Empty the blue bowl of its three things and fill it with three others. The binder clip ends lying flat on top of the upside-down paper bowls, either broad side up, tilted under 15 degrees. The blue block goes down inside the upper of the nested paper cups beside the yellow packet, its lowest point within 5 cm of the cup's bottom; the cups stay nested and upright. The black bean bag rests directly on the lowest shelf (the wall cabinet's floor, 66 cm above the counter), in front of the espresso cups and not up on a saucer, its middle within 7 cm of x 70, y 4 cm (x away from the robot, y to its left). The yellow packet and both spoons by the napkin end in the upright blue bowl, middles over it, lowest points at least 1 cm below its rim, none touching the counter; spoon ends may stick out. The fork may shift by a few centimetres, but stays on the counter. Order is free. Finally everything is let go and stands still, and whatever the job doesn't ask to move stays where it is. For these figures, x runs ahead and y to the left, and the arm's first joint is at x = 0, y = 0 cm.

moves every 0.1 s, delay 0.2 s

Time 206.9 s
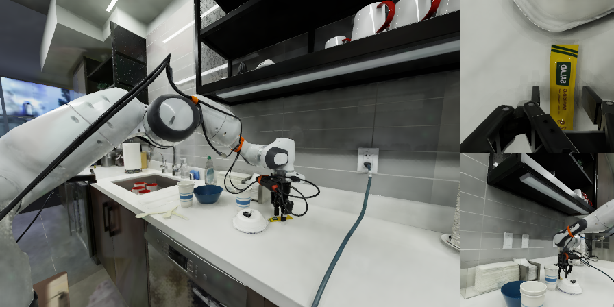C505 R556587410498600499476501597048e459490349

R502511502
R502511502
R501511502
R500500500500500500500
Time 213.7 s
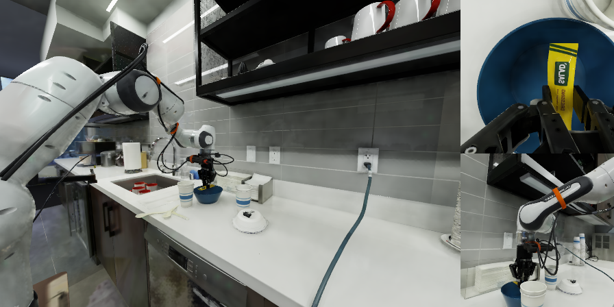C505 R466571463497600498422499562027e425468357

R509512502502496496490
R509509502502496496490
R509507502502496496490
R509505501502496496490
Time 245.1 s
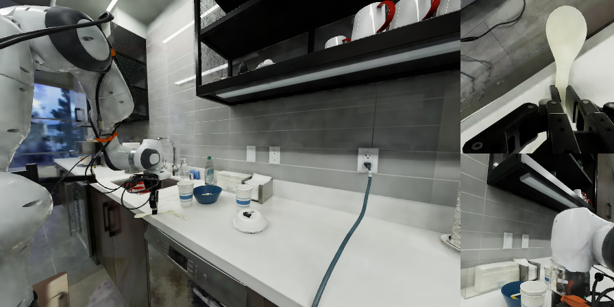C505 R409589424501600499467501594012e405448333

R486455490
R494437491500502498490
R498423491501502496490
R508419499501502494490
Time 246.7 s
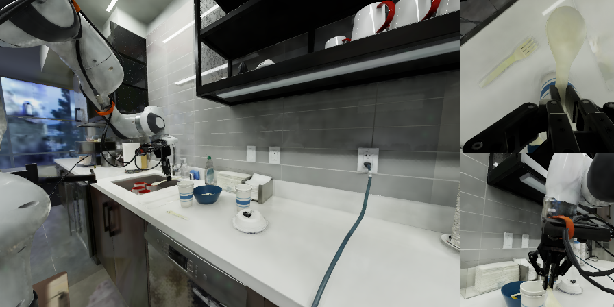C505 R425550437516598508469497595012e403443319

R531493520497498497490
R533493521497498498490
R535493523497498498490
R540491526497499497490
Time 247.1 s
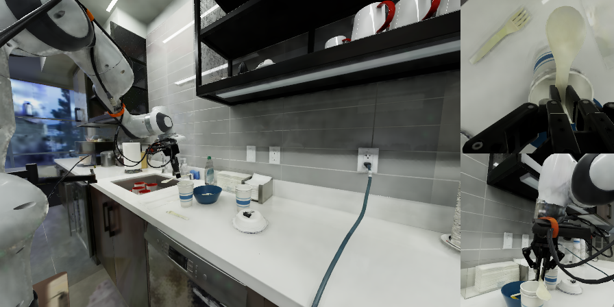C505 R434549443520598509469498595012e405445324

R532493521497499498490
R533494522497499498490
R535494523497498497490
R540492526497498497490
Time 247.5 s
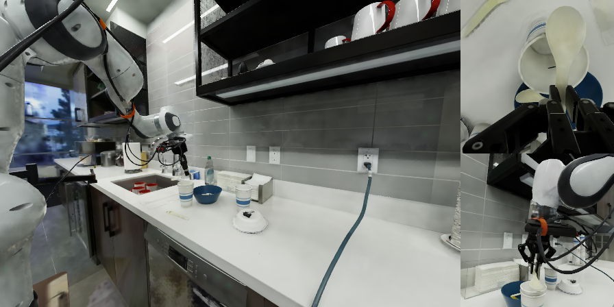C505 R444547449523597510469498595012e408447330

R532494520497499498490
R534495522497499498490
R536495523497499497490
R540494527497499497490
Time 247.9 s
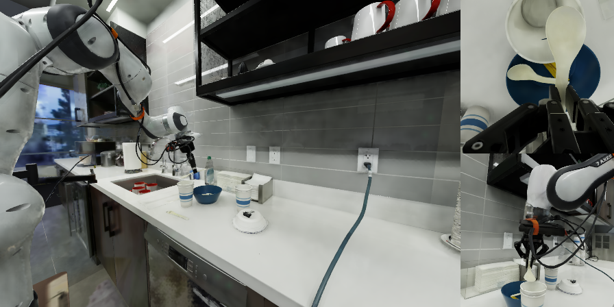C505 R454545456527596511469498595012e411449335

R532495521497499498490
R533503522497499497490
R535510523498499496490
R538515525498499495490
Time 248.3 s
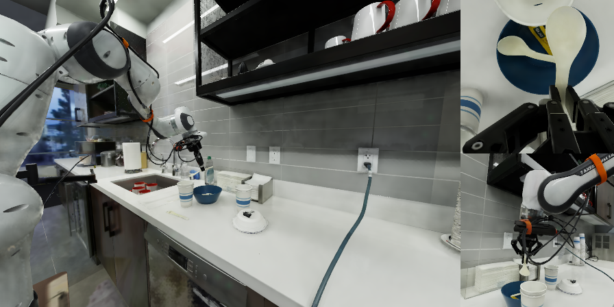C505 R463543462530595512469498595012e414453341

R534526523499499495490
R529536522500499495490
R524543519501499495490
R516533515501500497490
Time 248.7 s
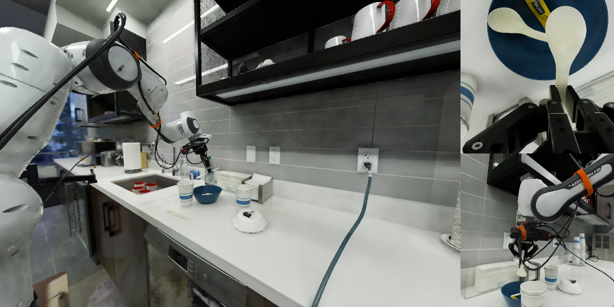C505 R472548467535593511468501595012e417457347

R511533511501500498490
R507530508501501498490
R505529506502501497490
R504522504
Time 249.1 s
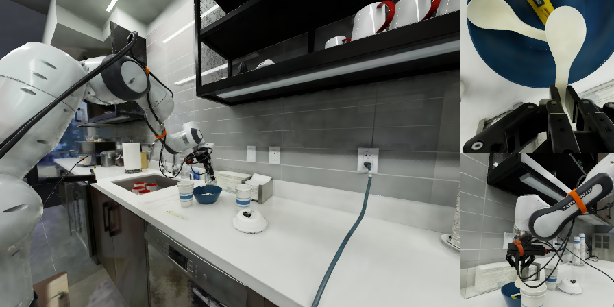C505 R476560470538592512467501594012e419462353

R502520502
R501518500
R501516499
R502515498
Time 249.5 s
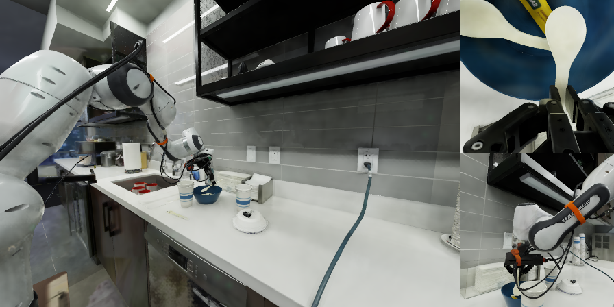C505 R477567472540590514467501594012e420464356

R502513498
R502512498
R501511499
R501511499
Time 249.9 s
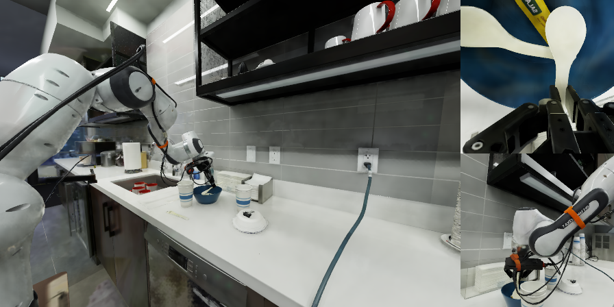C505 R477571472540590514467501594012e420466357

R501509499
R502507498
R502506498
R502504498
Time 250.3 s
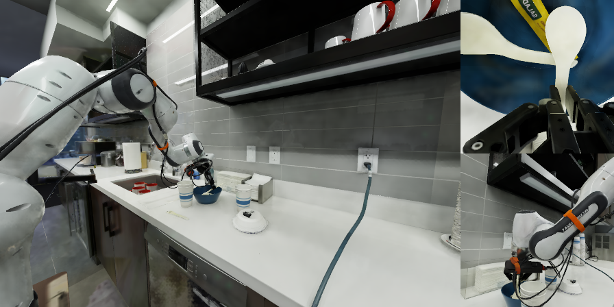C505 R477574472540590514467501594012e421467358

R501504498
R501503498500501500524
R501503498500501500524
R501503498500501500523
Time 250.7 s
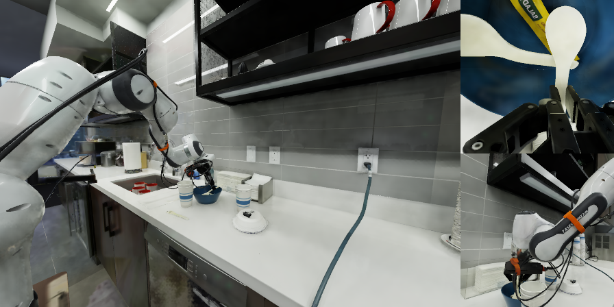C505 R477574472540590514467501594012e421467358

R502502498500501500514
R501502499500501500506
hold
hold
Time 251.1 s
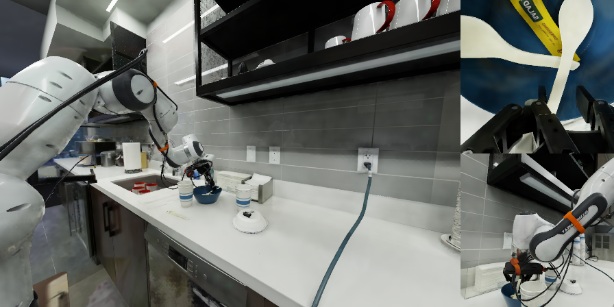C505 R477575471541590513467501595036e421467358

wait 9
R496490499
R492480497
R485462492499500502506
R479446486498500503506
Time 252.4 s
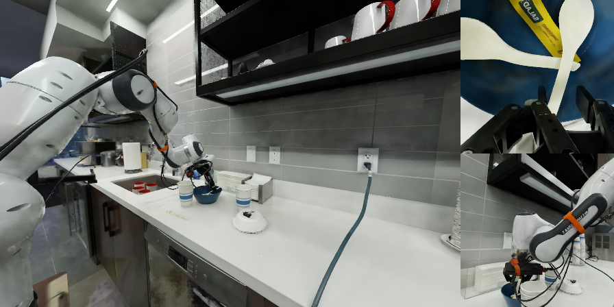C505 R477575472541590514468500595036e420467358

R474435474495501509525
R469430465493500514521
R469434459492499517535
R472440458492498518526
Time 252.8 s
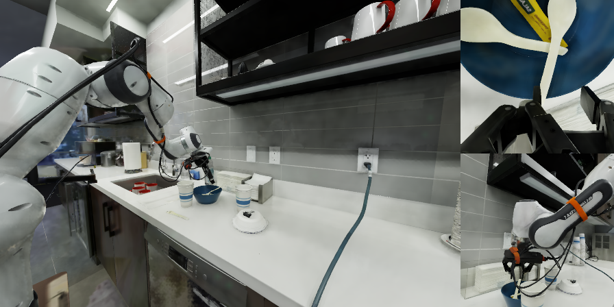C505 R474561471539591513469499595050e418462353

R477455463493497516525
R480467470494497513516
R484483479496497510507
R486493486497497508500
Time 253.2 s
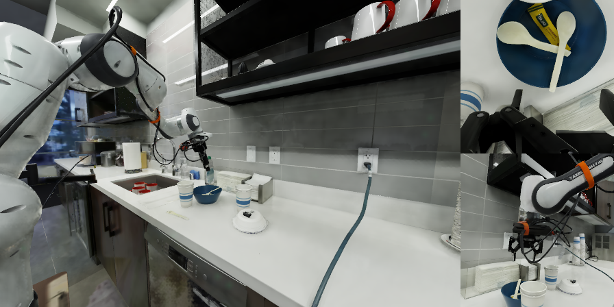C505 R468543462528596509470500595084e416455344

R487499490497497506500
R488501491497497506500
R489500492497497505500
R490500492498497505500
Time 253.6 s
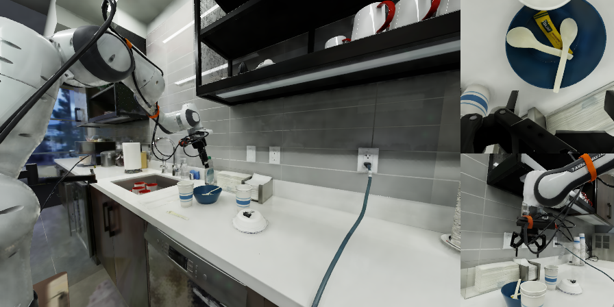C505 R467540460525597508470500595088e416453342

R493498493498498504500
R495497495499499503500
R497497496
R499498498
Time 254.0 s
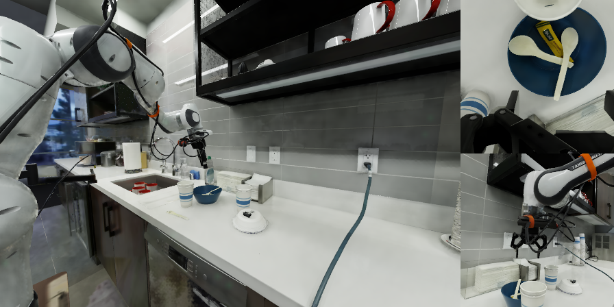C505 R465541459521598506468501595088e416453341

R499500499
hold
hold
hold
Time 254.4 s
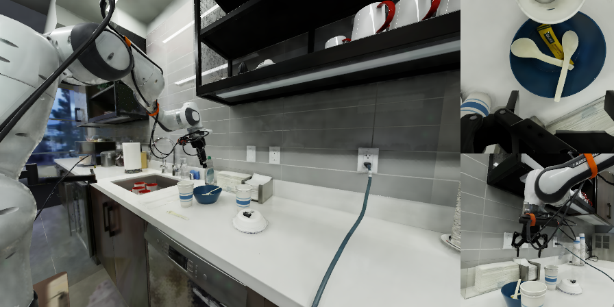C505 R464540458520598506467501595088e416453341

hold
hold
hold
hold
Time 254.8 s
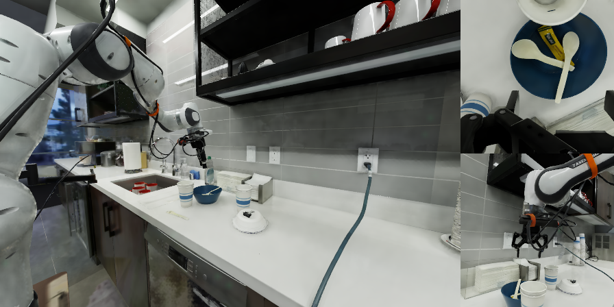C505 R464540458520598506467501595088e416453341

hold
hold
hold
hold
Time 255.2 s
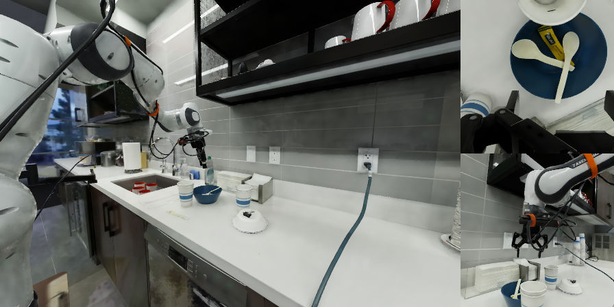C505 R464540458520598506467501595088e416453341

hold
hold
hold
hold
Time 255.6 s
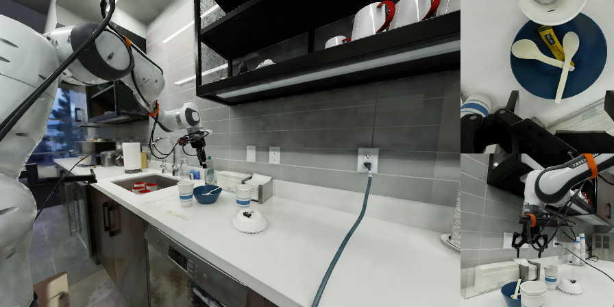C505 R464540458520598506467501595088e416453341

hold
hold
hold
hold
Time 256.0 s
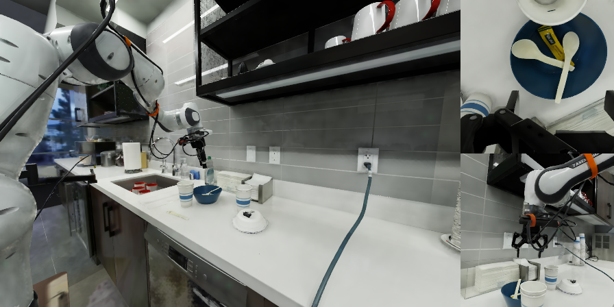C505 R464540458520598506467501595088e416453341

done
